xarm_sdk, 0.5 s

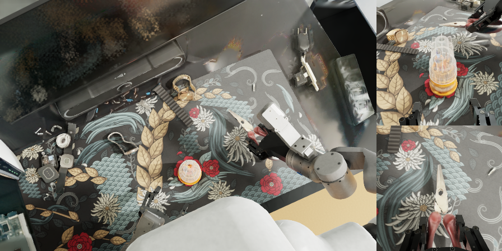R 276 -226 49, 63 25 -73, 38 -92 2, 38. L 213 17 69, 53 -74 -40, -81 -58 0, 65. Camera 106 20 1149, 22 -10 -97, -39 -92 0
right.set_servo_cartesian([275.6, -225.8, 48.9, 178.6, -42.8, 23.5])
right.set_gripper_position(448)
left.set_servo_cartesian([212.7, 17.5, 68.6, 179.4, -66.2, -53.9])
left.set_gripper_position(769)

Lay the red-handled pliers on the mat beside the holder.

right.set_servo_cartesian([267.2, -170.8, 47.2, 179.6, -44.2, 17.3])
right.set_gripper_position(0)
left.set_servo_cartesian([212.7, 17.5, 68.7, 179.5, -66.2, -53.9])
left.set_gripper_position(778)
